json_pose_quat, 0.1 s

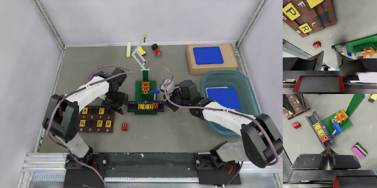R 269 -73 97, 43 69 -58, 85 -52 1, 0. L 246 136 79, 0 -2 -100, 93 -37 1, 48. Camera -167 8 959, 49 4 -87, 1 -100 -4
{"right": {"position": [0.269, -0.073, 0.097], "rotation": [0.222, -0.774, -0.435, -0.402], "gripper": 0.000}, "left": {"position": [0.246, 0.136, 0.079], "rotation": [0.007, 0.829, 0.559, -0.003], "gripper": 0.048}}

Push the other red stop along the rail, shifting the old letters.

{"right": {"position": [0.267, -0.069, 0.081], "rotation": [0.229, -0.770, -0.441, -0.401]}, "left": {"position": [0.268, 0.141, 0.081], "rotation": [0.004, 0.724, 0.690, -0.001], "gripper": 0.053}}
